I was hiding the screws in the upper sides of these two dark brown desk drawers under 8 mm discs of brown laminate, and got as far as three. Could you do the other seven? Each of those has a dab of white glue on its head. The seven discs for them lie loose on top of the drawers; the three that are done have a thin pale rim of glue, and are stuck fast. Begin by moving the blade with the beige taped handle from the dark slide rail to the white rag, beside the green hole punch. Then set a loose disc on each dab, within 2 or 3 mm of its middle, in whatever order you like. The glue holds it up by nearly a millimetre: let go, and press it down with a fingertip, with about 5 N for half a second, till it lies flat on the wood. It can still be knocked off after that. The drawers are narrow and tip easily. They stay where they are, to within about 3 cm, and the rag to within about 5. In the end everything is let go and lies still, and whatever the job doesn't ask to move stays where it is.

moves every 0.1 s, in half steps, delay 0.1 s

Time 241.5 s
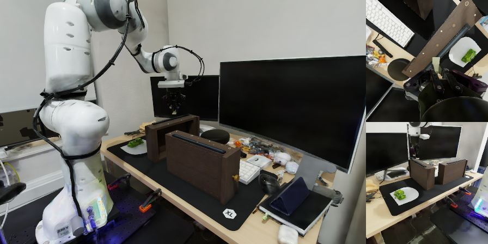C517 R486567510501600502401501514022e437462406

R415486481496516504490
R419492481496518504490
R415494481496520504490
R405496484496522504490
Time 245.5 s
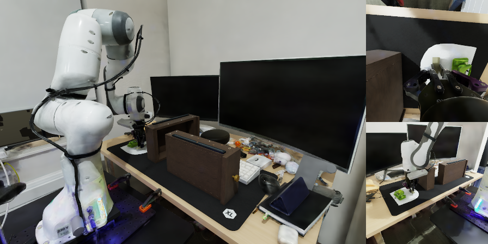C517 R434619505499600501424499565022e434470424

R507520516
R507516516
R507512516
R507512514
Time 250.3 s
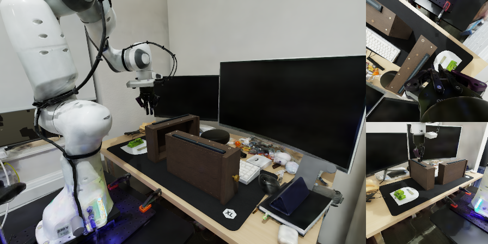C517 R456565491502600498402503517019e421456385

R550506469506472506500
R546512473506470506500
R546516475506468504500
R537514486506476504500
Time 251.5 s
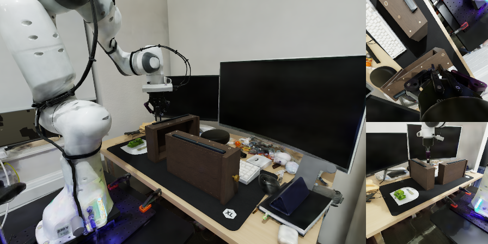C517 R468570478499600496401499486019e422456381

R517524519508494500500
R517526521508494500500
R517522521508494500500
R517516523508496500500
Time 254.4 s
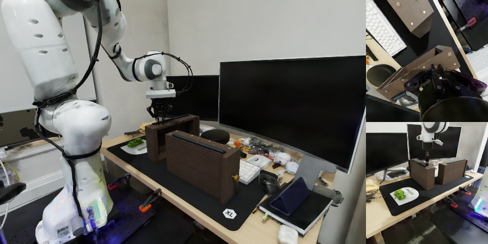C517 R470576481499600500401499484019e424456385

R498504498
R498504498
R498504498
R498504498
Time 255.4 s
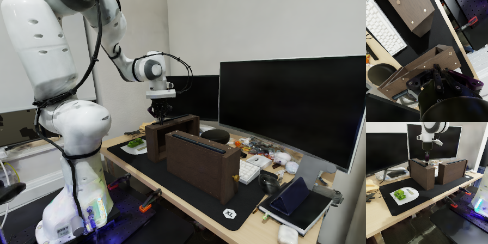C517 R471576482500600501401500484006e424456385

R496502494498500500494
R496502494498500500494
R496502494
R496502494
R496502494
R496502494
R496488494
R494476494
R473464486498504500494
R453452483498508500494
R457452485498508500494
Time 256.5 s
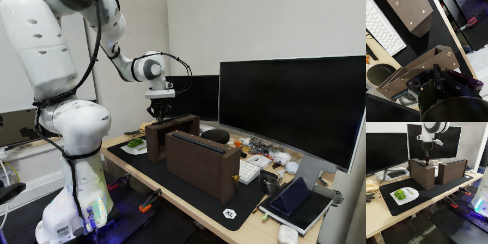C517 R469576481500600500401500484006e423456384

R451456485500510500494
R453466485500512502494
R453474485500512502494
R461476488500510502494
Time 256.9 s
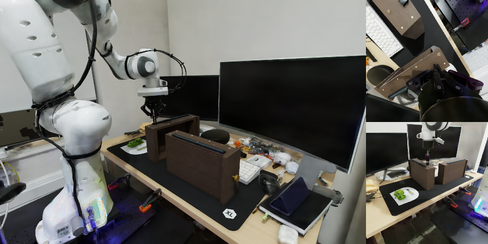C517 R462573479500600500401500487006e420456379

R466480492500510502494
R472482494502512502494
R476484495502512502494
R480484499502510502494
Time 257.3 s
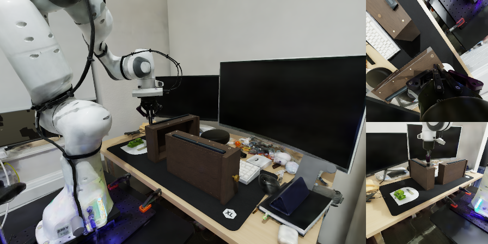C517 R458574477500600499400500490006e418456376

R484488501502512502494
R488490505502514502494
R492492507502516500494
R495490512504518500494
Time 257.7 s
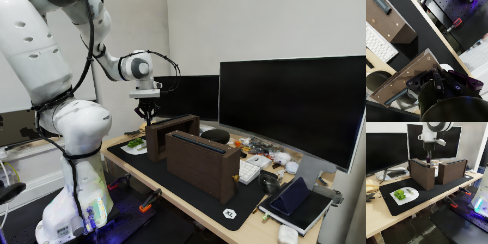C517 R456575475500600498400500494006e418456376

R497488514504514500494
R501484516504510500494
R501484516504506500494
R503482516506504500494
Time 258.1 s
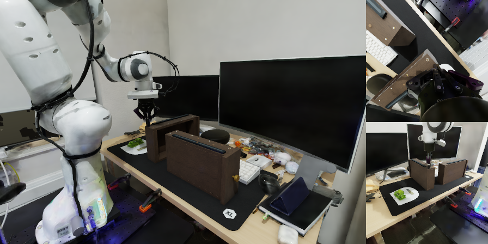C517 R455576474500600498400500499006e417456376

R503482516506504500494
R503484514
R503486510
R502488508
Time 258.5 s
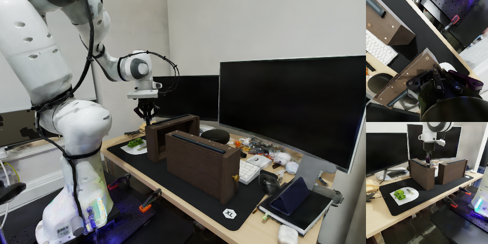C517 R455575476500600500400500501006e417456375

R502494504
hold
hold
hold
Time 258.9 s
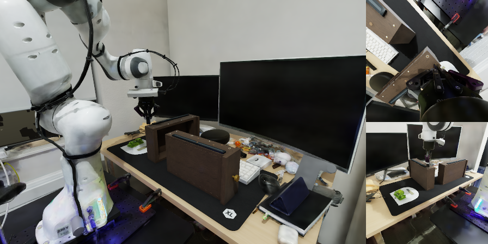C517 R455574477500600501400500501006e417456375

hold
R500508498
R500514498
R500516498
R500516498
R500516498
R500514500
R500512500
R500512500
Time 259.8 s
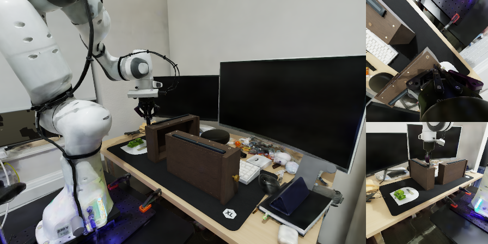C517 R455574476500600500400500501006e417456375

R500510500
R500510500
R500508500
R502504500
hold
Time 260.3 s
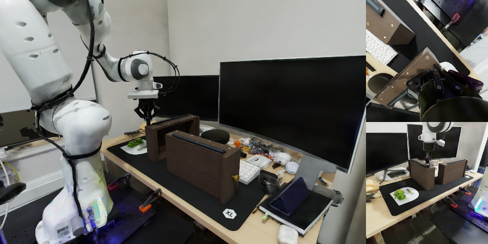C517 R455576476499600500400499501006e418456376

hold
hold
hold
R500494500500500500514
R500490500500500500509
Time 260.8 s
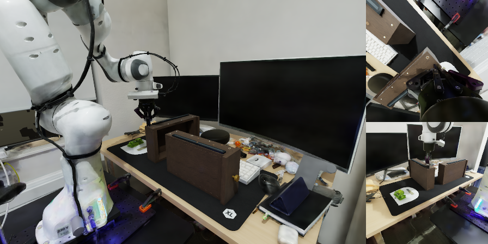C517 R455576477499600500400499501006e418456376

R500490500500500500508
R500490500
R500490500
R500490500
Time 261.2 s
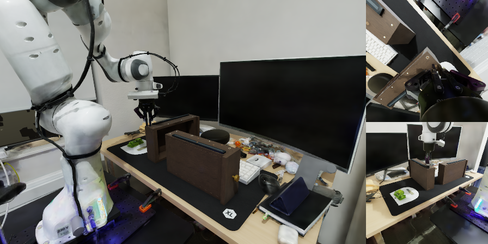C517 R455576477499600500400499501015e418456376

R500490500
R500492498
R500494498
R498496496
R498498496
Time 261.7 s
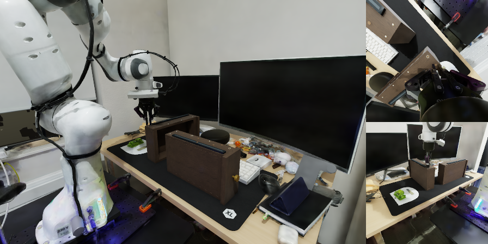C517 R456575477500600501400500501015e417456376

R498500496
hold
hold
hold
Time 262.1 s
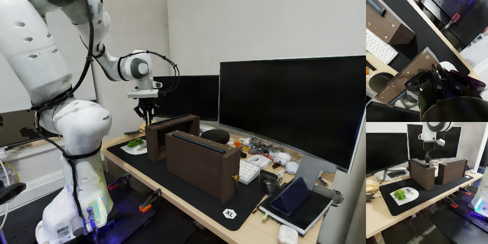C517 R455575477500600501400500501015e417456375

hold
hold
R500500500500500500485
R500500500500500500485
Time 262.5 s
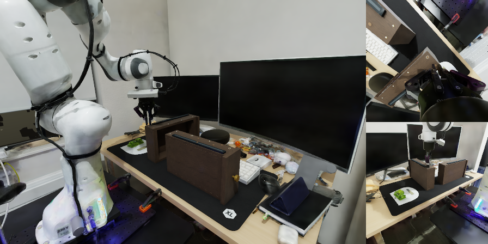C517 R455575476500600500400500501013e417456375

R500500500500500500489
hold
hold
hold
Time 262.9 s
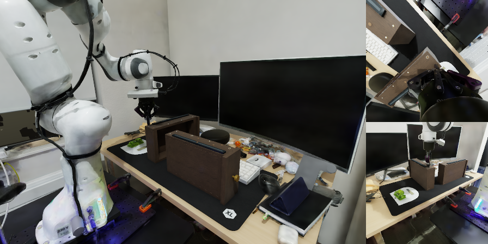C517 R455575476500600500400500501000e417456376

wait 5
R502516500498500500500
R502530498496500502500
R502530498
R502528500
R504520502
R504520502
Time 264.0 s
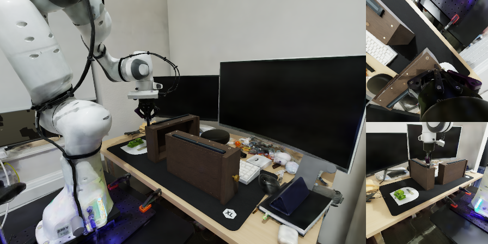C517 R455576476499600499400499501000e418456377

R504520502
R504520502
R504504502
R504486502
R504474502
R504460502500500498500
R504458502502500498520
R502460498502500498520
R500468494502500498516
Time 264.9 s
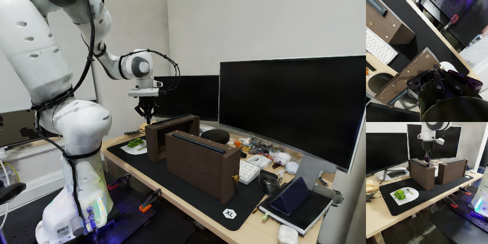C517 R455573477499600499400499501008e418456376

R500476492502500498506
R500480494
R500484494
R500484492
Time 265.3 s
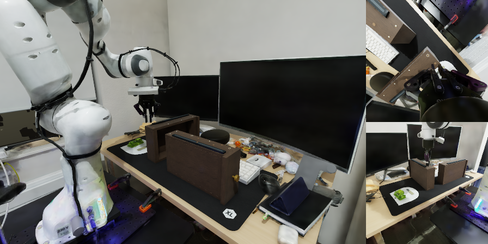C517 R456572477499600499400499501019e417456375

R500486492
R500486494
R498490494
R498496496
hold
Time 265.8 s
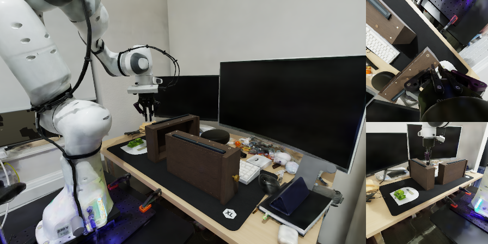C517 R456569477500600500400500501019e416456374

R498504498
R498506498
R500504500
hold
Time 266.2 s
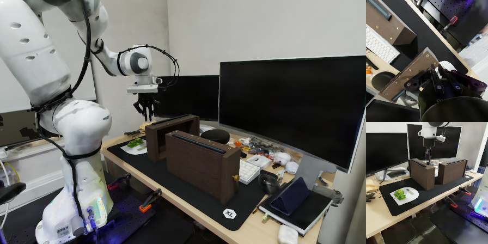C517 R455570476500600500400500501019e416456373

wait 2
R515500487500504500500
R530502472500510500500
R549500453500514500500
R564500438500516498500
R564498434500512498500
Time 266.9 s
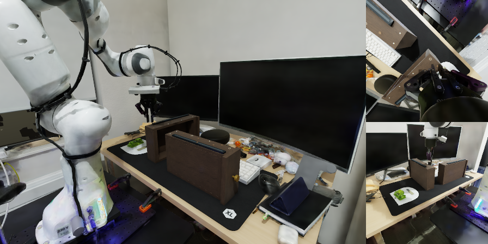C517 R459570473499600500400499506019e416456372

R566496430500510496500
R569496426500510496500
R571496424500510496500
R552496441500506496500
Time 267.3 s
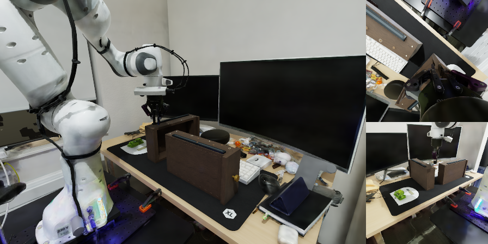C517 R469570463498600500401498513019e414457368

R552496441498506498500
R556496439498506498500
R566498430498508498500
R554498443498506498500
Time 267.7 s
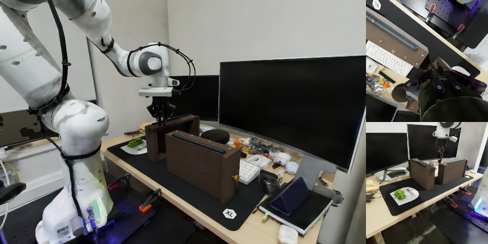C517 R477570455498600501402498518019e413457365

R554498441498506498500
R556496437496508496500
R564496430496508496500
R552496443496506498500
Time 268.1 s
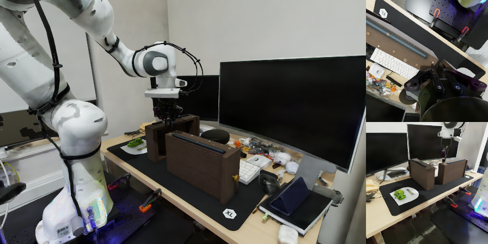C517 R485570447499600501403498523019e412458364

R552498441498506498500
R556498437498508498500
R567498428496508498500
R554496443496506498500
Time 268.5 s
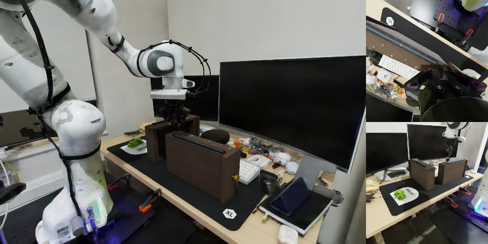C517 R493571439499600501404498527019e412458363

R558496443496506498500
R562494444496508498500
R572494438496510498500
R559494452496506498500
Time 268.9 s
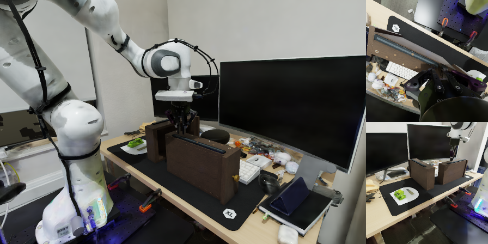C517 R500571430499600502405498532019e412458363

R557498455496506498500
R552500461496506498500
R554500461494508498500
R550500467494506498500
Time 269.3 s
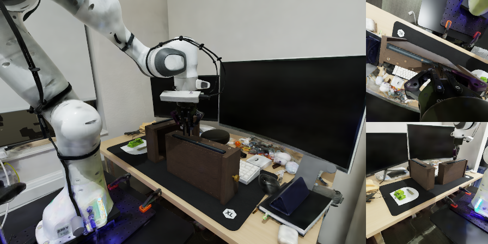C517 R506570424499600502407498536019e412458363

R546502473494506498500
R542504477496506500500
R539504478496508500500
R539504478496508498500
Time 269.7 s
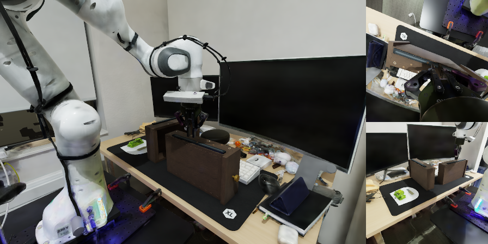C517 R509570420499600502408498540019e413457364

R537506482496510498500
R535510484496514498500
R531508490496512498500
R528510494496514498500
